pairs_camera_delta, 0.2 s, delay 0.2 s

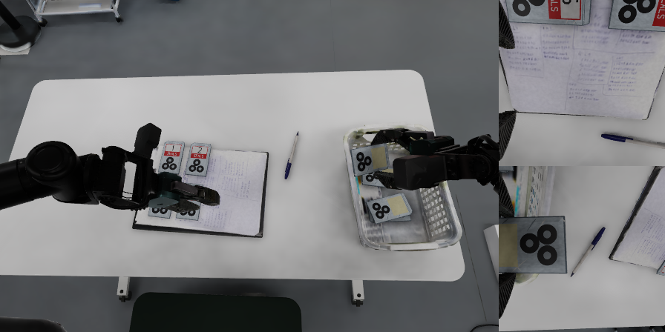R 269 -16 745, -39 -4 92, -15 -98 -11, 57. L -94 95 817, 62 32 72, 79 -24 -57, 64. Camera 858, -7 -41 -91

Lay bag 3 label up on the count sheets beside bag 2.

R: position x=-48 y=+26 z=-3 rotation rx=+6.6 ry=-7.4 rz=-0.5 grip=-15 | L: position x=+13 y=-2 z=-14 rotation rx=-6.1 ry=+8.5 rz=-3.6 grip=+1
